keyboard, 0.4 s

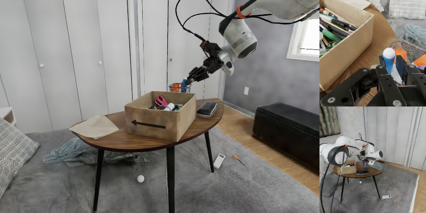R 123 171 890, -85 51 -15, -22 -7 97, 24. Camera 304, -1 31 95, 100 3 0

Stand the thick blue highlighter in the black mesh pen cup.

> d12 r9 w3 q1 z16
